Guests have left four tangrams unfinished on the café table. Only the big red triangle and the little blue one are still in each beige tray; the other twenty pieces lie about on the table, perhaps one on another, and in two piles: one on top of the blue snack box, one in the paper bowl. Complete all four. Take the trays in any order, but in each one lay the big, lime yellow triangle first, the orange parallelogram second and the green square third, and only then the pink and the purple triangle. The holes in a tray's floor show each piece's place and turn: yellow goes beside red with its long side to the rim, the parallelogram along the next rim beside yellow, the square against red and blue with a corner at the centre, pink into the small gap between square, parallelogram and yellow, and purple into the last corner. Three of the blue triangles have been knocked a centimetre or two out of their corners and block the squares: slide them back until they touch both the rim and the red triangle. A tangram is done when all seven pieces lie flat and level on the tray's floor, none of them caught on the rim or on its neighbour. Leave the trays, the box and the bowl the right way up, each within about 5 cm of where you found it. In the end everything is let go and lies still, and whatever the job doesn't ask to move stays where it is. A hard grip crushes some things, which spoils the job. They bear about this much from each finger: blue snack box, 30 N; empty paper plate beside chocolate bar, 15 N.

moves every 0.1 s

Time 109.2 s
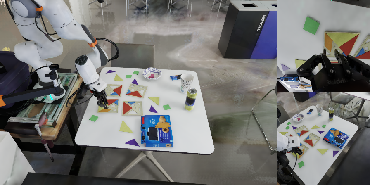C541 R447724470526597501499499600035e381569486

R488491498
R487497498
R489500499
R490501500
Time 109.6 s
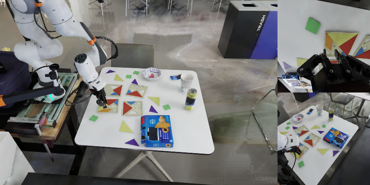C541 R446723469525597500499500600035e379568490

R491501500
R492500500
R495500499
R498499499
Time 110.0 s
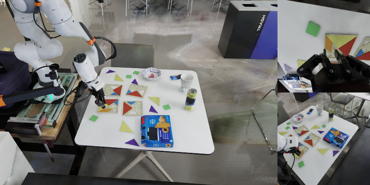C541 R444723469524597500500500600035e379567491

hold
hold
hold
hold
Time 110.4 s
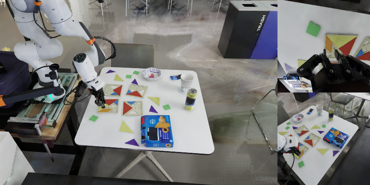C541 R444723469524597499500501600035e378567491

hold
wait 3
R497501495502504502526
R493501490503508504526
R483500478504517509523
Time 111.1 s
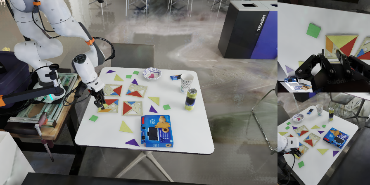C541 R443723468522598501505498600051e378567491

R475499469504525513514
R466504462503532517506
R459510458502537519500
R465523466501531516500e502509462
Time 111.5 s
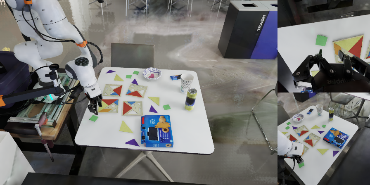C541 R435724458508600500529498596061e376567490

R476534474501524512500e513517449
R489536486501516507500e519519449
R499536496503509503500
R507527502503504501500
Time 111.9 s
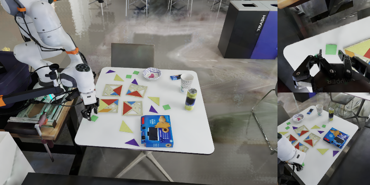C541 R428731452499600498544502590061e377569481

R511517503503500499500
R511511503
R510507502
R508506502
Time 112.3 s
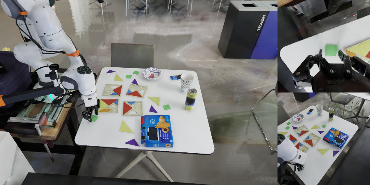C541 R429733453499600499545502589061e379571478

R508506503
R507506502
R504505501
R502504500
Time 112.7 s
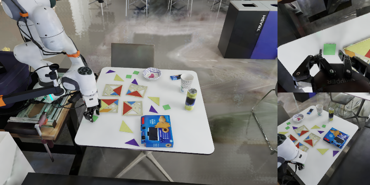C541 R430735453500600500544500590061e380572476

hold
hold
hold
R499498499
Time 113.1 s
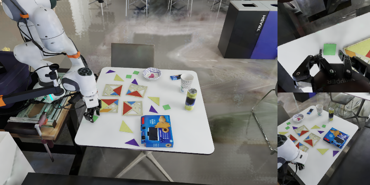C541 R431735453500600500544500590061e381572475

R499498500
R499498500
R499498500
R499498500
R499498500
R499498500
R499498500499501500478
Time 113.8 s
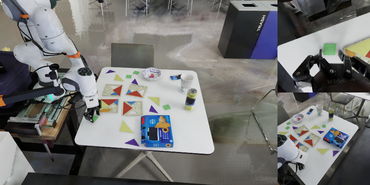C541 R431735453500600500544500590060e381572476

R499498500499501500478
R499499500499501500480
R499499501500501500490
R498500502
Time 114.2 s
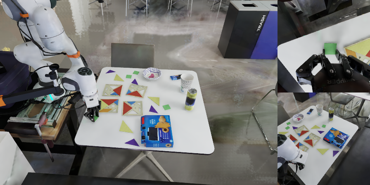C541 R431735453500600500544500590041e381572476

R498500502
R499500502
R499500502
hold
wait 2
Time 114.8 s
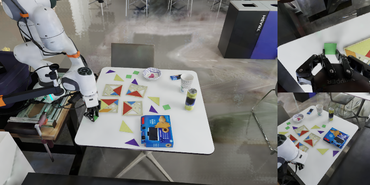C541 R430735453500600500544500590041e380572476

R501493500
R502485499
R509471506497502498500
R515460512495504497500
